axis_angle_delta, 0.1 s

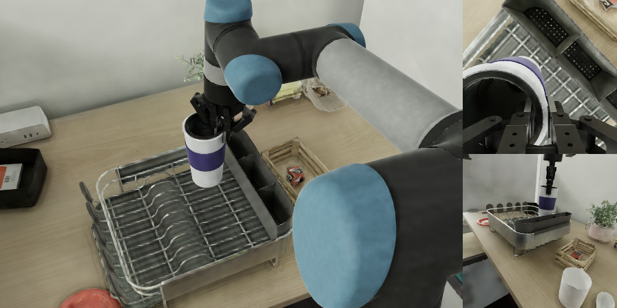R 626 77 257, 5 3 -100, -70 -71 -6, 11. Camera -48 353 972, 63 -28 -73, -40 -92 0

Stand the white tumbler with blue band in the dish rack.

position: -0.2 0.0 -2.6; rotation: 0.19 0.98 -0.02 0.3; gripper: 0.0
